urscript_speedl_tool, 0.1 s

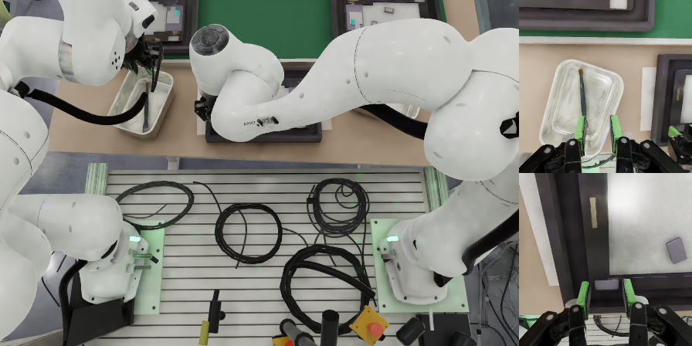R -86 930 441, 0 100 0, 100 0 2, 36. L -277 814 522, 0 99 17, 100 0 1, 27. Camera 973, 0 95 31, 100 0 0

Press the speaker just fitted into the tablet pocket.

speedl(in_tool([0.000, -0.002, 0.007, 0.00, 0.00, 0.00]), a=5) # right
rq_move(143) # right
speedl(in_tool([0.000, 0.000, 0.000, 0.00, 0.00, 0.00]), a=5) # left
rq_move(171) # left
